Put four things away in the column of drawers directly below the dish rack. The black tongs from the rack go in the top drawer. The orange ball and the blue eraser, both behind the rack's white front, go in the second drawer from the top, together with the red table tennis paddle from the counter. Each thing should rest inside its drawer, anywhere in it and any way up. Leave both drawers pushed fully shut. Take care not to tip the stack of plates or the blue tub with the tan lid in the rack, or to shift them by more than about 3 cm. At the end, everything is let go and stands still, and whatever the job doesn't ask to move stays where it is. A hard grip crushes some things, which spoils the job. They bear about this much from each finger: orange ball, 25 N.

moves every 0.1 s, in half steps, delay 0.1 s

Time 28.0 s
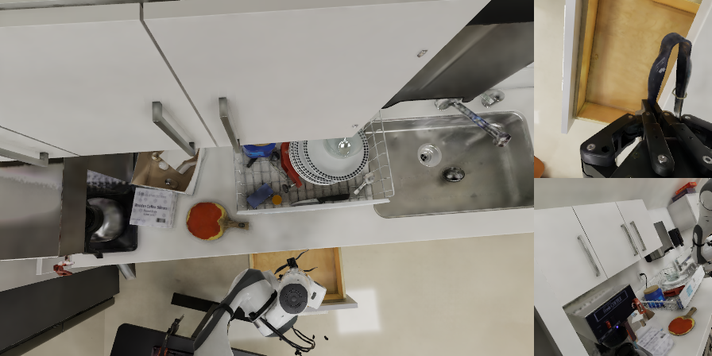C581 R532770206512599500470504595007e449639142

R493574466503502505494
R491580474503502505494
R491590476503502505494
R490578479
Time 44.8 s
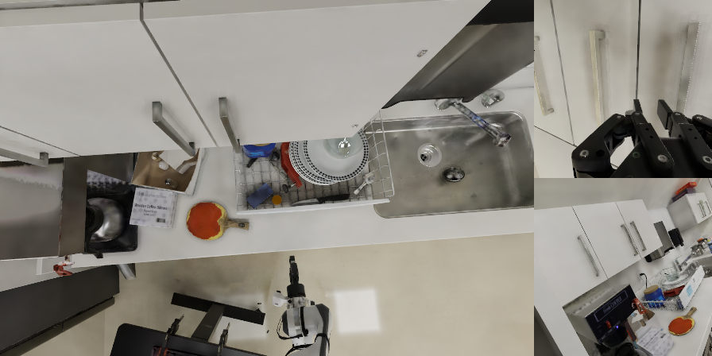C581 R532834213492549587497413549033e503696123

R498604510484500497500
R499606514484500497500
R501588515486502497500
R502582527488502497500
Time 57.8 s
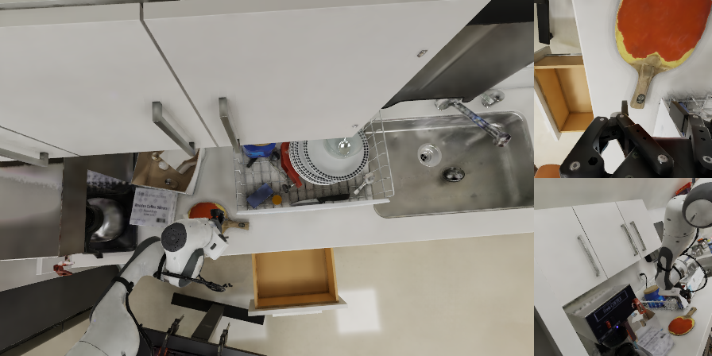C581 R467766246523597505494497600060e413642149

R495512513491500502500
R493512513491500502500
R493512513493502503500
R494510509493502503500
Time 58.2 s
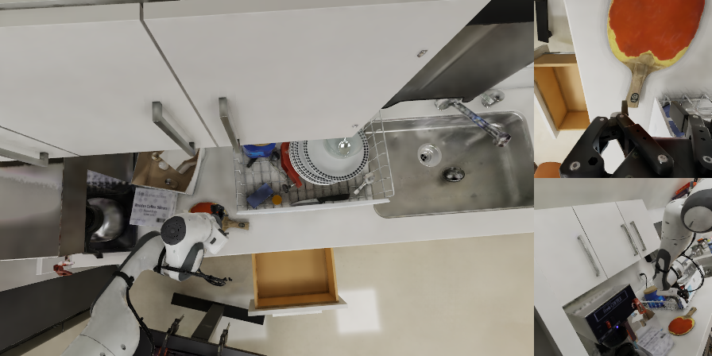C581 R467766250524597504494497600060e413645151

R493512503493502503500
R493512496493500503500
R493512492493500505500
R494510490493500505500
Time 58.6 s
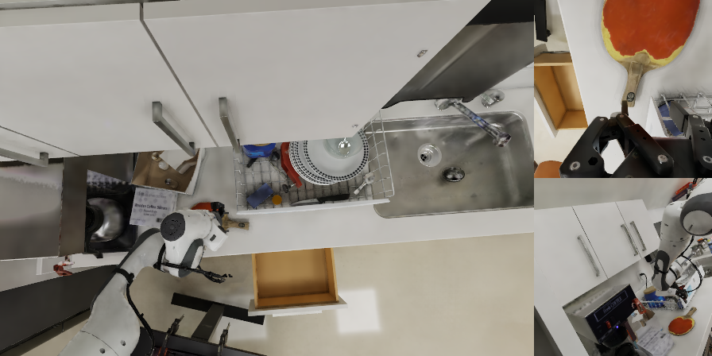C581 R467766252524597504494497600060e413646152

R492510490493500505500
R495508493495500503500
R497504495
hold
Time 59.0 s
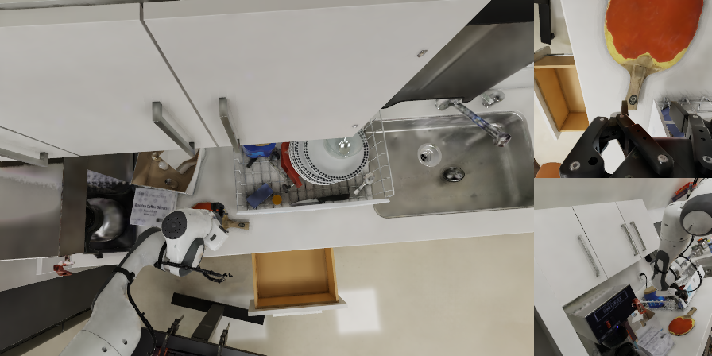C581 R466767251523597502495500600060e413646153

hold
hold
hold
R506528499
R513556499
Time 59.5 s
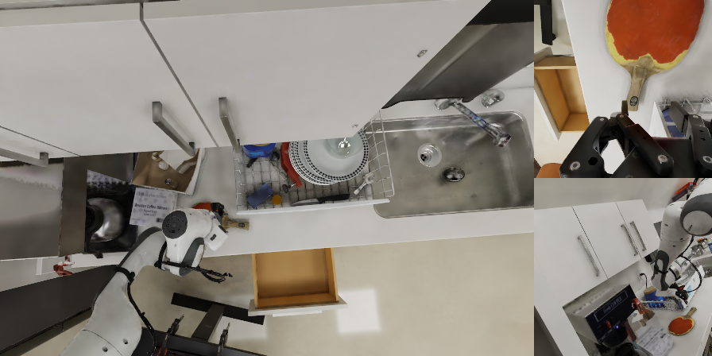C581 R466768250522597501495500600060e414647153

R519582498
R524596503
R519574508
R518568512
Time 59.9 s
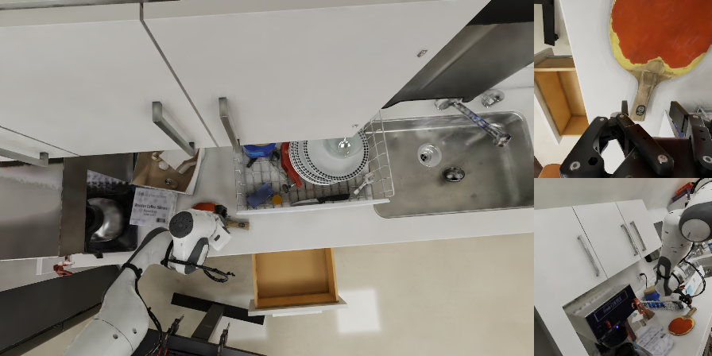C581 R468778248522597499495503600060e415651157

R515562516506498499500
R513556517506498501500
R515552516506498501500
R513540515506498501500
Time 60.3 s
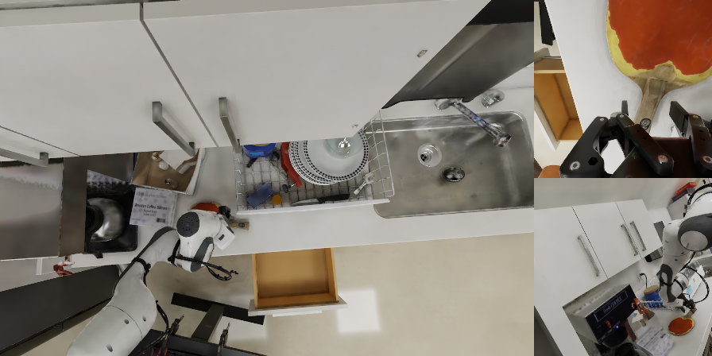C581 R470788248523597498496503600060e416656161

R511528515506498499500
R507516514506498499500
R503506513506498499500
R501502513506498501460
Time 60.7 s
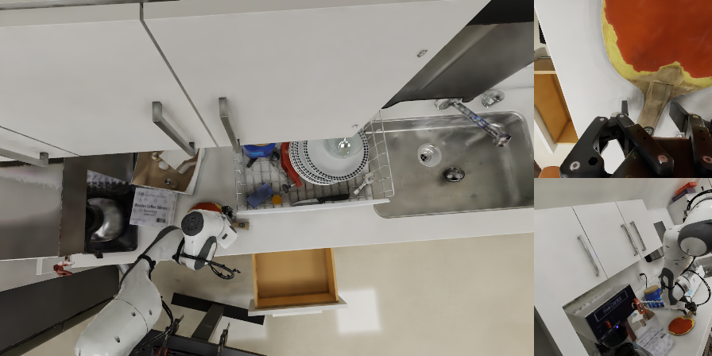C581 R471792248523597498495503600060e416659163

R501500513506498501460
R502500511506498501460
R502500509506498501460
R501502504504498501461
